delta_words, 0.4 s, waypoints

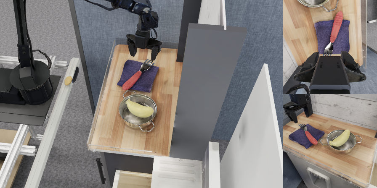R 8 628 651, 0 100 0, -94 0 34, 53. Camera 711, 0 78 62, 100 0 0

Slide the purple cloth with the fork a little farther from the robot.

R left 15 up 14 away 21 tipaway 0 open 1
